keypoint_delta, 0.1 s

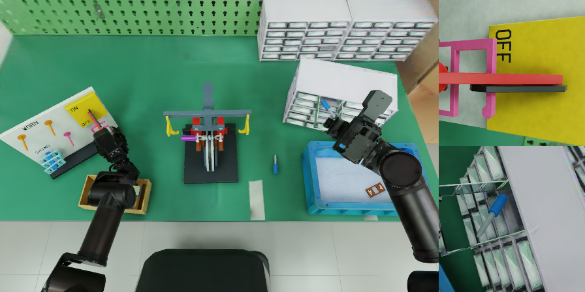R 345 745 420, 7 76 64, 86 28 -42, 25. L -415 903 474, -56 30 77, 81 0 59, 56. Camera 990, 0 90 43, 100 0 0

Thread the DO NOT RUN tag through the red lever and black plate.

R500500500496498502504501498 L500500500472500480528500520
